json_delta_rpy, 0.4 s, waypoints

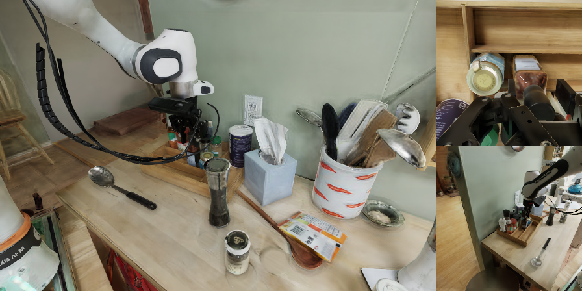R 515 21 125, 0 0 -100, -36 93 0, 50. Camera 179 -553 500, 54 67 -51, 77 -64 -3

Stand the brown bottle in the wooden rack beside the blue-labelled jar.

{"arm": {"position": {"x": 0.7, "y": 0.4, "z": 56.6}, "rotation": {"roll": -0.2, "pitch": 0.0, "yaw": 0.0}, "grip": 0.87}}
